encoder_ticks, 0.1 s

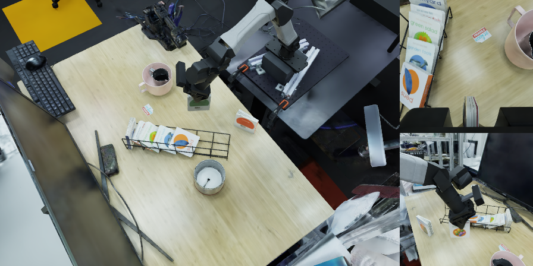R joints -4 119 96 -41 16 31, 468 -60 128, 40 -30 -86, -63 -78 -2, 14. Camera 942 470 1245, -30 -33 -89, -74 67 0
1997,3404,3145,1580,2226,2404,14

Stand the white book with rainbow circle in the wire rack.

1992,3362,3143,1598,2155,2225,0
